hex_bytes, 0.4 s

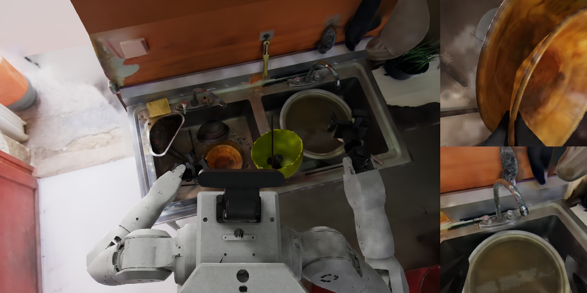R 479 1093 508, 7 37 93, 100 1 -8, 89. L -28 1471 399, 56 79 26, 68 -61 39, 4. Camera 1558, 1 94 33, 100 -1 0

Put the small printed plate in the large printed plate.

8008008008008008000208047F180A807807802FFF
